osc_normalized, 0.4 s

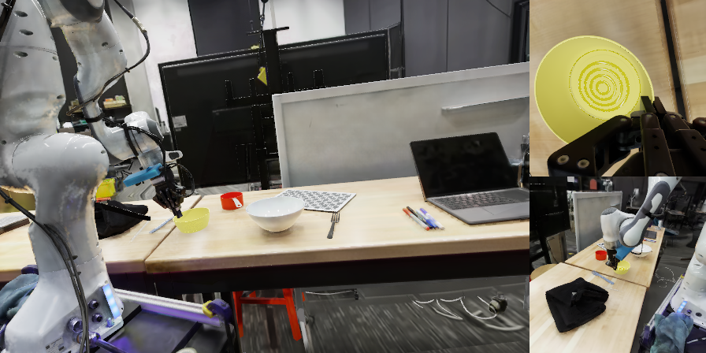R 414 63 48, 1 -25 -97, -1 97 -25, 5. Camera -378 -590 367, 90 37 -23, 35 -93 -12

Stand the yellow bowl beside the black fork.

[0.001, -0.033, 0.240, 0.002, -0.001, -0.002, 1.00]
